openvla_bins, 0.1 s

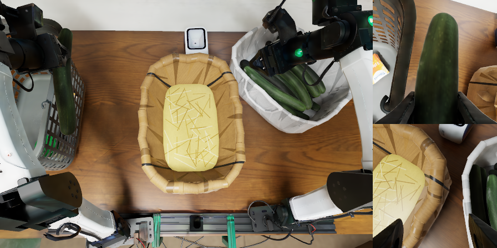R 188 -163 571, -47 -6 88, 79 -49 38, 54. L -312 -169 551, 10 -28 96, 98 -17 -15, 34. Camera 789, 2 -33 -94

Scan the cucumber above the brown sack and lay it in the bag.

117 131 123 121 121 132 154 149 126 133 135 143 117 0
